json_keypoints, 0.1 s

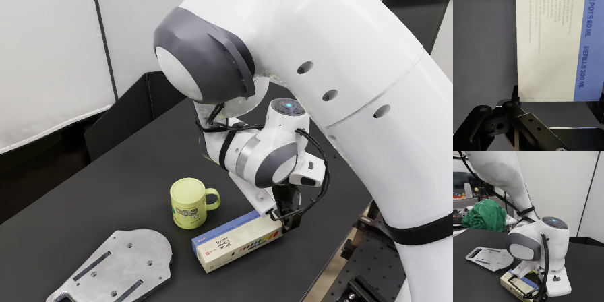R 360 -259 31, 1 -2 -100, 91 -40 2, 72. Camera 58 344 851, 45 -59 -67, -80 -60 0
{"arm": {"points": [359.1, -257.0, 151.4, 318.0, -240.8, 30.7, 402.1, -278.0, 32.1]}}

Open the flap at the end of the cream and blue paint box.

{"arm": {"points": [357.4, -260.9, 141.5, 324.4, -245.1, 21.5, 390.9, -275.4, 21.5]}}
